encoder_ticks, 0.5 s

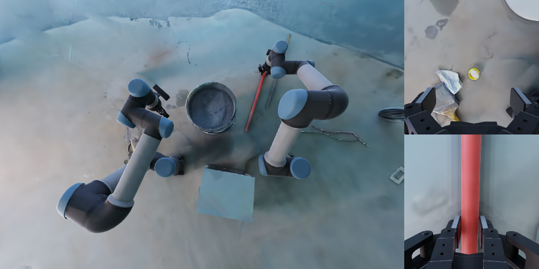R joints -184 -52 90 -128 -90 15, 679 -295 27, 0 0 -100, -32 -95 0, 20. L joints -204 -116 117 -88 -89 19, 326 391 300, -5 4 -100, -68 -73 0, 85. Camera 73 77 1118, 14 9 -99, 0 -100 -9
-45,1455,3070,592,1022,2217,20,-273,732,3377,1046,1035,2262,85

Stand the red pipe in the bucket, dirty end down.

-44,1410,3042,670,1022,2220,0,-273,732,3377,1046,1035,2262,85
